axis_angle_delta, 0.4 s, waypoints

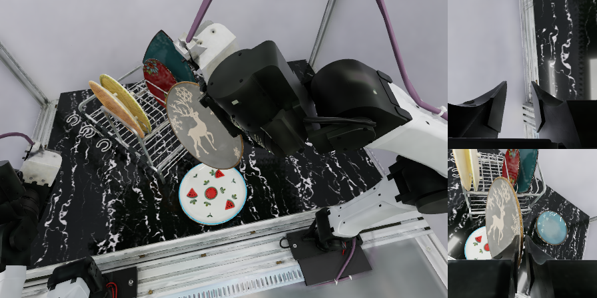R 190 -58 405, 88 31 -36, 43 -83 35, 5. L 186 412 200, 72 43 -54, -7 -74 -67, 36. Camera -120 2 716, 56 -11 -82, -20 -98 0

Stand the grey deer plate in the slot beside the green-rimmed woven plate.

right position: 2.7 2.1 8.1; rotation: 0.17 -0.96 -0.23 15.7; gripper: 0.0
left position: 0.0 0.0 0.0; rotation: -0.63 -0.04 -0.78 0.1
